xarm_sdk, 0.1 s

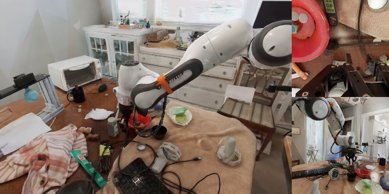R 790 84 94, 14 3 -99, -35 94 -2, 33. Camera 386 533 625, 45 -73 -51, -85 -52 -1
arm.set_servo_cartesian([789.8, 84.4, 94.0, -178.9, 8.3, -159.5])
arm.set_gripper_position(318)

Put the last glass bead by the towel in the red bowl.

arm.set_servo_cartesian([801.0, 142.7, 61.2, -179.8, 8.8, -158.0])
arm.set_gripper_position(308)
